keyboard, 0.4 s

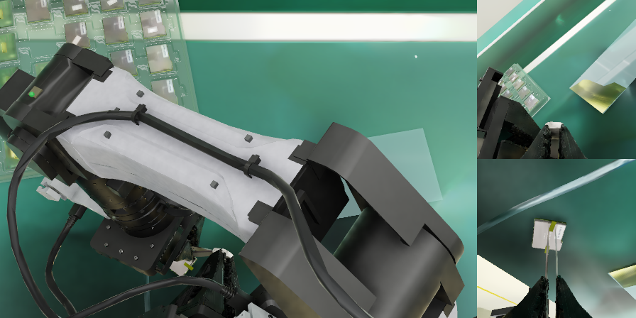R -18 806 194, 33 92 -18, 47 0 88, 9. L 14 750 165, 22 33 92, 77 52 -37, 9. Camera 854, 4 94 33, 100 -4 0

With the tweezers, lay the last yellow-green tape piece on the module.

R> a1 f2 j1 z14 L> r1 x9
